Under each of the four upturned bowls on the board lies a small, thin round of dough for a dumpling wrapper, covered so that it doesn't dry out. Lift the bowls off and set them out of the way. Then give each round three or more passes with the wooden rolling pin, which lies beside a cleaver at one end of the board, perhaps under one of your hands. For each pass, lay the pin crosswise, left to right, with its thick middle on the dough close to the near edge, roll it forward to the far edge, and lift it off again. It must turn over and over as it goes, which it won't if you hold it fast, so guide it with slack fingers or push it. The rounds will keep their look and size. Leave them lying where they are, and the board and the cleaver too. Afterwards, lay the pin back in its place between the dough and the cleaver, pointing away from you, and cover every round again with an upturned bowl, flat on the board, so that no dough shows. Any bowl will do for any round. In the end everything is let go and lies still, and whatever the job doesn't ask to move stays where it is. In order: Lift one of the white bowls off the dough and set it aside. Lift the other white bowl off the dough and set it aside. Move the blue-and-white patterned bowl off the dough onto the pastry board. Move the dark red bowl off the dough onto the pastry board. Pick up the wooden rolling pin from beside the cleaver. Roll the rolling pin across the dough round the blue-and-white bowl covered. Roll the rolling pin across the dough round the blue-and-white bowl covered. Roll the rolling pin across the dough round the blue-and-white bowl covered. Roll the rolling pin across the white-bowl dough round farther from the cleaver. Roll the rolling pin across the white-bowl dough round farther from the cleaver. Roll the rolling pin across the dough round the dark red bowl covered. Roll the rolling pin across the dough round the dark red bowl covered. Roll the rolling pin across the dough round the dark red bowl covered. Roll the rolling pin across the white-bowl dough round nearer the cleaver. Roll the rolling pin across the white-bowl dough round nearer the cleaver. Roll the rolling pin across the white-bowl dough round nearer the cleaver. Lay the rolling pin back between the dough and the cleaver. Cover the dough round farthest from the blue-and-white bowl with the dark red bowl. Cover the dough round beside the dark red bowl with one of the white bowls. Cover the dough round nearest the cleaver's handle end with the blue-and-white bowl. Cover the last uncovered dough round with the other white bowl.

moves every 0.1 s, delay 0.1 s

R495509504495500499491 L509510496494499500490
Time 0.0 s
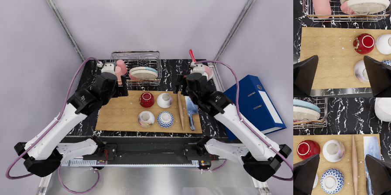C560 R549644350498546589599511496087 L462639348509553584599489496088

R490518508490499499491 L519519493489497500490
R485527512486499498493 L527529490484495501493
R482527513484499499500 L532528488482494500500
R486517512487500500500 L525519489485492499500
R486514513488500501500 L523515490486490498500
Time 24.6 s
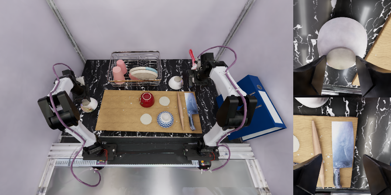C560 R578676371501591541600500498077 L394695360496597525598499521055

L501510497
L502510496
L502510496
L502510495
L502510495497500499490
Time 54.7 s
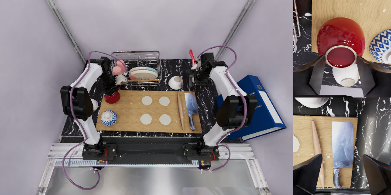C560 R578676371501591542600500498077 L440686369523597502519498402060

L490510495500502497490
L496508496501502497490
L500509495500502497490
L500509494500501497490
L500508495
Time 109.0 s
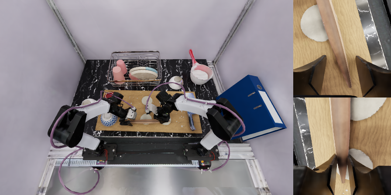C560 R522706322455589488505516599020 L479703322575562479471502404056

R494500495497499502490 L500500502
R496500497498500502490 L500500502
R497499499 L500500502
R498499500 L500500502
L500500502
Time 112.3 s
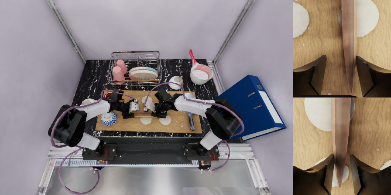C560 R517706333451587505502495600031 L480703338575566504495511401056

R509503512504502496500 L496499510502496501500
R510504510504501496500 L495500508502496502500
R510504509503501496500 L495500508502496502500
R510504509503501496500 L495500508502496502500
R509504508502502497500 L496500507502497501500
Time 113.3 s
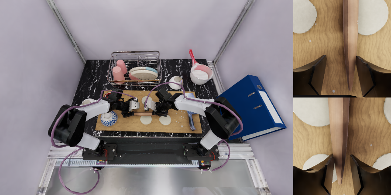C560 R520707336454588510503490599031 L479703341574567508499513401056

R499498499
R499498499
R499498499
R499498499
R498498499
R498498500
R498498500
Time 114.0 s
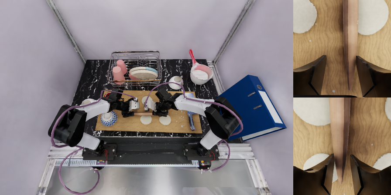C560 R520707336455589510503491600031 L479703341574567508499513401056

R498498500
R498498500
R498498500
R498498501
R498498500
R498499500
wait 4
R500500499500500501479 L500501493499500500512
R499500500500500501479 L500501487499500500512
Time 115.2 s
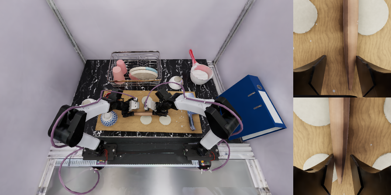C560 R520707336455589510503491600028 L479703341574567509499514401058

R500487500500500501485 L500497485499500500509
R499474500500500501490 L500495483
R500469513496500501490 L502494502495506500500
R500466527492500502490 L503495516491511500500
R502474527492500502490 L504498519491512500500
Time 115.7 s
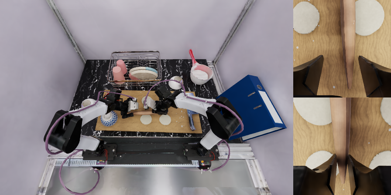C560 R519701338454589508503492600021 L479699341575566509499516401068

R507493526487500500490 L504500526491514498500
R511509517483498497490 L504504520490517498500
R509511517481497498490 L506505523489518497500
R507506516485497499490 L505506516491515497500
R506508510488497500490 L503508503491512497500
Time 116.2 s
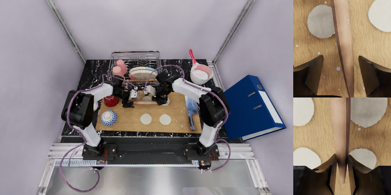C560 R519697353454589499506504600021 L480698357575566495485510402068

R504512503490496501490 L503510496492510497500
R503516502490497501490 L504511497492508498500
R504516502491497501490 L503511499493507498500
R504514502494498501490 L503509496494505498500
R503511499496498501490 L503506494495503498500
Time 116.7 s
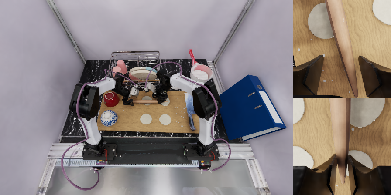C560 R520701356454588490505514599021 L480701360575565486476506403068

R502510497497499501490 L503505492495502498500
R501512496497499501490 L503506492495501498500
R501515496497499501490 L503507491495501498500
R501516495497499501490 L503507491494501498500
R502515494497499501490 L502507490494501498500
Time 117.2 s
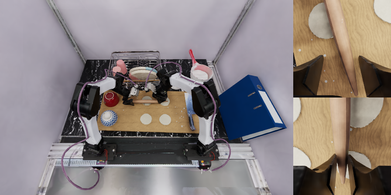C560 R520702357454588490504514599021 L480702360575565485475507403068

R503513493496499501490 L503507490494501498500
R503511493496499501490 L502507490494501498500
R503510494496499500490 L502507490494501498500
R503510494496499500490 L502508491494501499500
R503509494496499500490 L501507492495501499500
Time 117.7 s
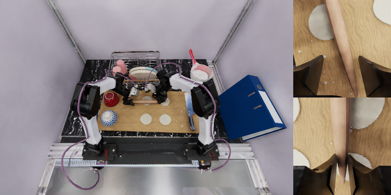C560 R520704357453588489504514599021 L481702360576563484475506403068

R503506495 L500505494497501500500
R502502498 L500501496
L500500497
L500500498
hold
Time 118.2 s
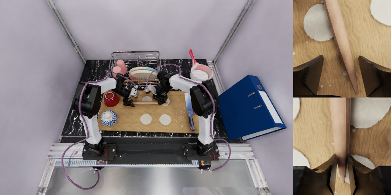C560 R521706356453587487503517599021 L481703359576563482474503404068

hold
hold
hold
R501500500500500500514 L500500504501498501488
R501501501500500500510 L500501509502497501488
R501501506503500500508 L500501514503494502491
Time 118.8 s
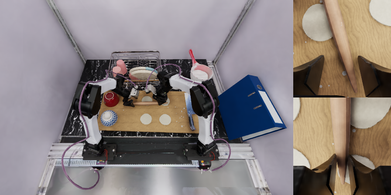C560 R521706356453587486503517598026 L481704358576563481474503403061

R501502512506500499500 L500501519503493503500
R502503520510500499500 L499501526505490503500
R502503528513500499500 L498501532506487504500
R503503532515500498500 L498500536507486505500
R504503533516501497500 L497500537507486505500
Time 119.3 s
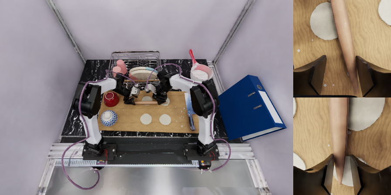C560 R520706359451586490502513599031 L482704362577563487481504402056

R505503530515501496500 L496500534507487504500
R505503528514501496500 L496499532507488504500
R505503524512501496500 L497498529507489503500
R506503522511502496500 L496498527506489503500
R506503521510502496500 L496498526506490503500
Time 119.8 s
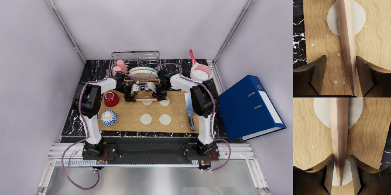C560 R519706366450587500501500600031 L482704370576565498491507401056

R506503517508502496500 L496498521505492503500
R507503517508502496500 L495498521505492503500
R507503517508502496500 L495498521505492503500
R507503516508502496500 L495498520505493503500
R506503514507502496500 L496498518505494503500
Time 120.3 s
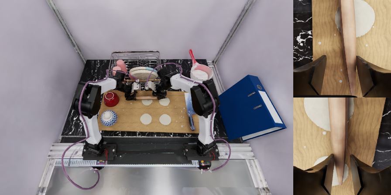C560 R520706369450587504502496600031 L482703372576565502496508400056

R506503511506502496500 L496498517505494502500
R506504509505502496500 L496498516505495502500
R506504508504502496500 L496498515505495502500
R506504508504502496500 L496499514504496503500
R505503507503502496500 L496499512504496502500
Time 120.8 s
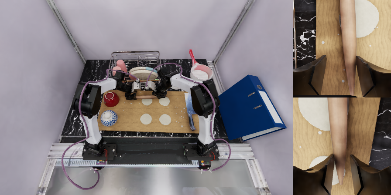C560 R520706371451587507502493600031 L482703374576565505498510400056

R504503505502501497500 L497499509503497502500
R503502502 L498498507
L498498504
L499498502
L500498501
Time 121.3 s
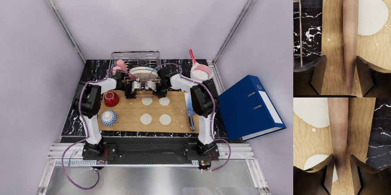C560 R521706372454588510503490599031 L481704376574567509501512401056

L501498501
L501498500
L501498500
L501498500
L501498500
L501498500
L501498500
L501498500
L501498500
L501498500
L501498500
L501498500
hold
R499500499500500501479 L501499495499503499500
R499500499500500501479 L501500490498505500500
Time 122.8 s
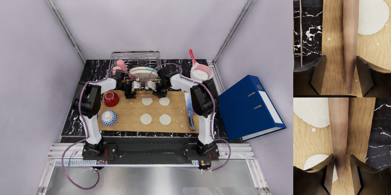C560 R521707372454588510503490599028 L481704376574567509501512401056

R499486499500500501485 L501501487498507499500
R499473499500500501490 L501501485498507499500
R499466489495500501490 L502501477496511498500
R498459480491500501490 L502501469494514498500
R496462469486500503490 L502500459493518496500
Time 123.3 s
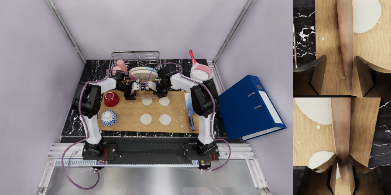C560 R522705370456590506503495600020 L481704373573568503495510401056

R495469462483501504490 L502498456492519495500
R495474462484501504490 L503497460493517494500
R493483471489501504490 L503496468494513495500
R491489480493501505490 L503496477495509495500
R491494487496501505490 L503496483496507496500
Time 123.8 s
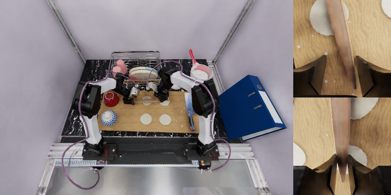C560 R524702359457589489503514599020 L480705362574566486478504402056

R492496489497501504490 L503496487497505496500
R492497493499501504490 L503496490497503497500
R491497497501501504490 L503497491497502497500
R491499499501501504490 L503498493497502497500
R490499500502500504490 L503498493498502497500
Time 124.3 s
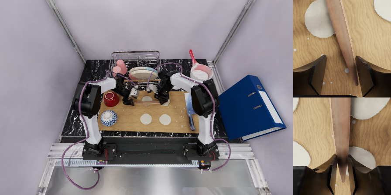C560 R524705356456589485504518598020 L480704360574565484475504403056

R490500501502500504490 L503497493498502497500
R490501500501500504490 L502498495498501498500
R491499500501500503490 L501499496
R491498499501500503490 L501500497
R491497499
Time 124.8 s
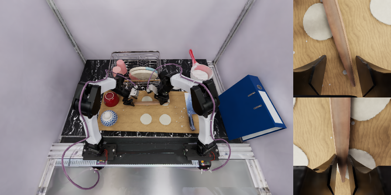C560 R524706356455588486504517598020 L481703359575563482474503404056

R492497499
R492497499
R492497499
R492497499
R492497499
R493497500
R495496499
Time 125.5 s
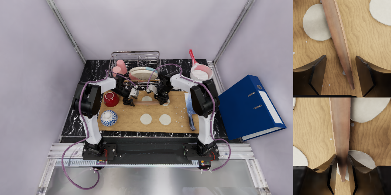C560 R523707356454588487504517598020 L481703358576563481474503404056

R499496500
R502497500
R503497500
R503497500
R503497501
R502497500
R502497500
R501497500
R501497501
R500497501
R500497502
R500497502
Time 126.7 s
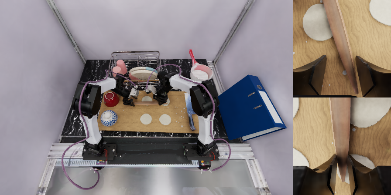C560 R521706356453587486503517598020 L481703358576563481474503404056

R500498502
R500498502
R500498502
hold
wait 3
R500501501500500500514 L499500505501498501500
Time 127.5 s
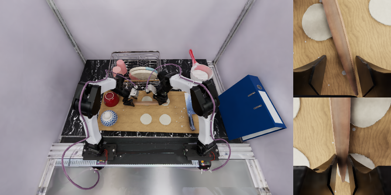C560 R521706356453587487503517599020 L481703358576563481474503404056

R500502501500500500511 L499501509501496501500
R500503506502500500509 L499502514502494502500
R500503512505500500500 L499502519504493502500
R500504520509500500500 L499502525505491503500
R500504528513500499500 L498502530506489504500
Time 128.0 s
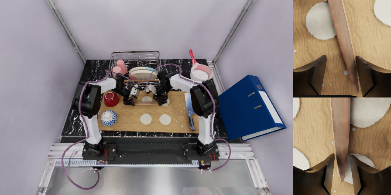C560 R521706356453587487503516599031 L481704360576563484478502402056

R501504532515500499500 L498501533507488504500
R503504533515500498500 L498500534508488503500
R503504531514500498500 L498499532508489502500
R504503528513500498500 L498498529507490502500
R505503526511500498500 L498498525506491502500
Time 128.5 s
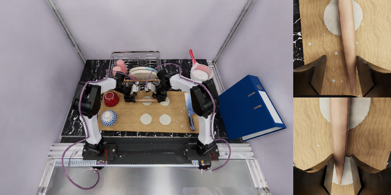C560 R520706363452588497503505600031 L481704368575565496489506401056

R505503524510500498500 L498498523506492502500
R506503522510500498500 L498498522506493501500
R505504519508500498500 L498498518505494501500
R505503519508501498500 L498498518505495501500
R506503519508501498500 L497498518505494501500
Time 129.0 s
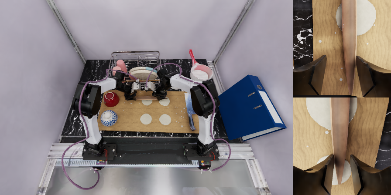C560 R520706367452588504503497600031 L482704372575566503496508400056

R506504517507501498500 L498498516505495501500
R506504515506500498500 L498498515505496501500
R506504512505500498500 L497499512505497501500
R506504511504500498500 L497499511504498501500
R506504510504501498500 L497499510504498501500
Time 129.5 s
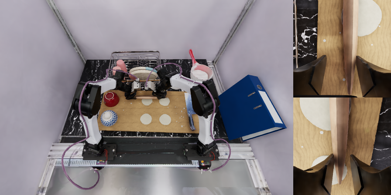C560 R520706369452588506503494600031 L482703374575566506499509400056

R505504510504501498500 L498498510504499501500
R505504509503501498500 L498498510504499501500
R504504506 L498498508503499501500
R502505502 L499498506
R501505500 L499498505
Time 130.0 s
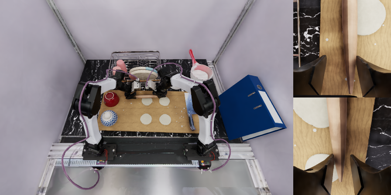C560 R521706372454588510503490599031 L481704375574567508500511401056

R500505499 L499498504
R500505498 L500498503
R500505497 L501498502
R500504497 L501498502
R500504497 L501498502
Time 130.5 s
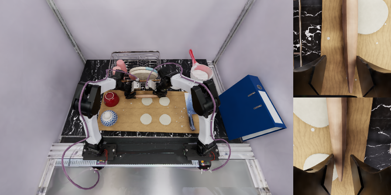C560 R521706373454588511503489599031 L481704376574567509501512401056

R500504497 L501498502
R500504497
R500504498
R500503498 L500502498
R500502498 L500502498
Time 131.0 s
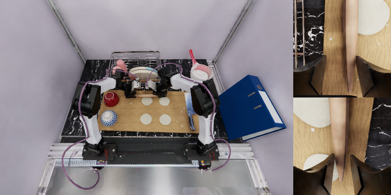C560 R521706373454588511503490599031 L481703377574567509501513401056

L500502498
L500502498
L500502498
L500502498
L500502498
R499499499500499500479 L500503493499503500500
R499500499500500500479 L500504488498505500500
R499486499500500500485 L500504485497506500500
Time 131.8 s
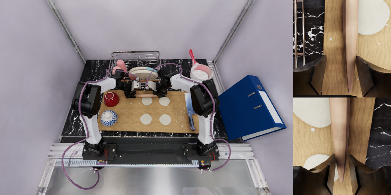C560 R522707372454588510503490599023 L481703377574567509500513401056

R499472499500500501490 L500504482496507500500
R500465488495500501490 L501504473494511499500
R499460480491500502490 L502504465493514498500
R498465467486500503490 L503502456491518496500
R497472458483500504490 L504500453491519495500
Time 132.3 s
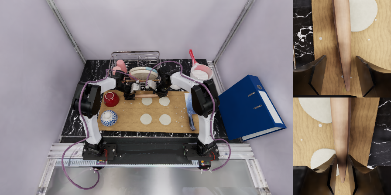C560 R523703369457590504503497600020 L480704371573568501492510401056

R496476459484500504490 L504498456491517494500
R495485468488500505490 L504497465492513494500
R494491478492501505490 L505497472493509495500
R492496483495501506490 L505496478494507495500
R493498485496500505490 L504497483495505496500
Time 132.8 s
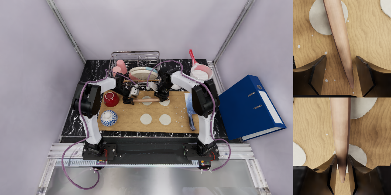C560 R524702359457590489504514599020 L480704362574566486477505403056

R493499489498500505490 L505497485496504496500
R491498495500500505490 L505497488496503496500
R491499497501500505490 L505497489496502497500
R491500497501500505490 L504497489496502497500
R491501497500500505490 L504498490496502497500
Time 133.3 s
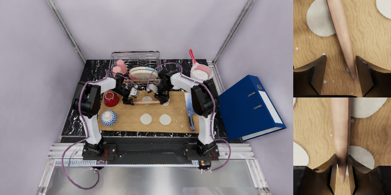C560 R525705357457589486504517598020 L480704361574565484475505403056

R491502497500500505490 L504498491497502497500
R491500498500500504490 L503499493497501498500
R492499497500500504490 L502500496
R492498496499500504490 L501501497
R492498496499500504490 L500501499
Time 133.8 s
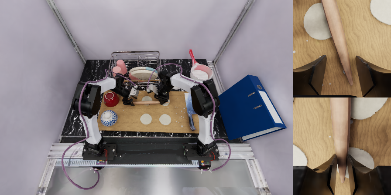C560 R524706357456589487504516599020 L481703359576563482474503403056

R492498496499500504490
R493499496499500503490
R494498496499500503490
R495498497
R496497498
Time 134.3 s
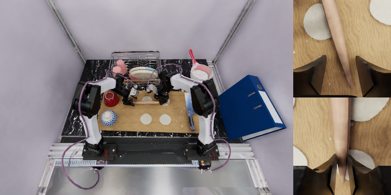C560 R523706357454588487504517598020 L481703359576563482474503403056

R497497499
R499497500
R500497501
R501497501
R501497501
R501498501
R501498501
R501498501
R501498501
R501498501
R501498500
R500498501
R500498501
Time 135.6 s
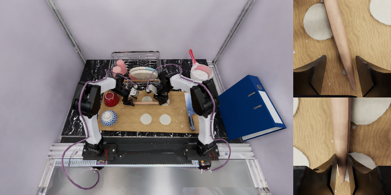C560 R522706356453587486504518598020 L481703359576563482474503403056

hold
hold
hold
R501501500500500500514 L499501504501498501500
R500502500500500500511 L499502509502497501500
R500502506503500500509 L499502513503494502500
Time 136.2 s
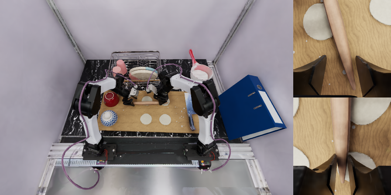C560 R522706356453587486504517598026 L481703359576563482474503403056

R500504511505500499500 L499503517504493503500
R500504519509500499500 L499503524505491503500
R501505525512500499500 L498502529506489504500
R503505530514500498500 L498501532507487504500
R504505531515500497500 L499500531507487503500
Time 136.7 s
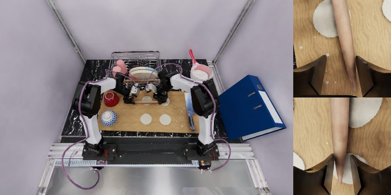C560 R521706360451587491503512599031 L481704364576564489482504402056

R504505527514499497500 L499499529506489502500
R505505525512499496500 L498498525506490502500
R506505522511500496500 L498498521505492502500
R507504520510500496500 L499498520505492502500
R507504520509500496500 L499498519505493501500
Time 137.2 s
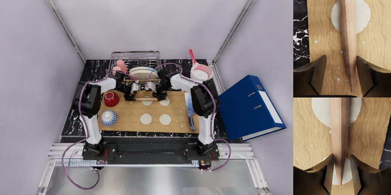C560 R520706366451587501503500600031 L481704371575566500493508401056

R507504516508500497500 L499498517505494501500
R507504516507500497500 L499498516505495501500
R507504516508500497500 L499498516505495501500
R508504515507501496500 L499498514505496501500
R508505513506501496500 L498498512504496501500
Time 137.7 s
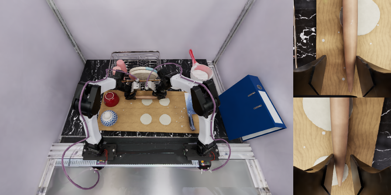C560 R520706369451587506503495600031 L481703374575566505498509400056

R508505510504501496500 L498499510504497501500
R508505509504501497500 L498499509504498501500
R508505508503500497500 L498499509504498501500
R508505508503500497500 L498499508504498501500
R507504507503500497500 L498499507503499501500
